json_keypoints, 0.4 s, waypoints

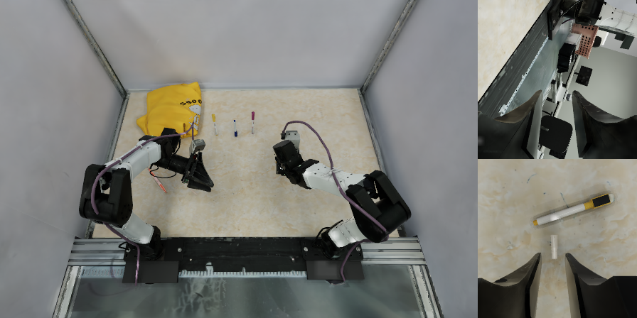R 305 -168 55, 69 -1 -72, -1 -100 0, 27. L 182 104 164, -21 -91 -36, 3 -37 93, 32. Camera -164 -20 961, 48 3 -87, 0 -100 -3
{"right": {"points": [222.7, -167.7, 141.6, 305.6, -144.9, 54.6, 305.3, -192.0, 54.8]}, "left": {"points": [206.6, 213.6, 207.1, 182.6, 94.8, 188.0, 181.2, 113.9, 140.1]}}

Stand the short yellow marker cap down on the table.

{"right": {"points": [225.1, -168.0, 96.8, 306.7, -143.6, 9.2, 307.7, -189.9, 9.5]}, "left": {"points": [206.5, 213.7, 207.2, 182.5, 94.8, 188.3, 181.2, 114.0, 140.2]}}
